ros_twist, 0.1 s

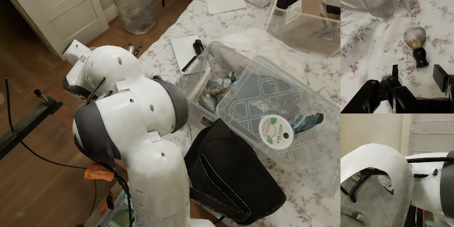R 363 455 167, 24 -50 -84, -95 -30 -9, 55. Camera 84 53 965, 35 24 -91, 57 -82 0

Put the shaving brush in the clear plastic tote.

twist: {linear: {x: -0.106, y: 0.030, z: -0.120}, angular: {x: -0.16, y: 0.15, z: 0.33}}
gripper: {position: 0.054}
